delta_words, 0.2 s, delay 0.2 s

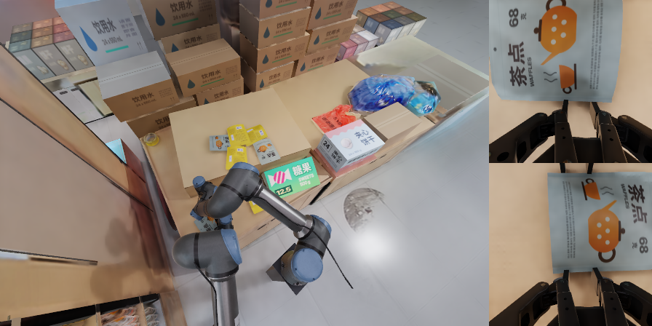R -248 1356 437, 11 97 -23, -80 -6 -60, 33. L -150 1361 313, -14 99 8, 77 6 64, 32. Camera 1376, 0 86 51, 100 0 0

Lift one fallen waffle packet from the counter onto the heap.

R right 3 up 6 near 3 tipaway 0 close 1 L left 3 up 8 away 5 tipaway 1 close 1
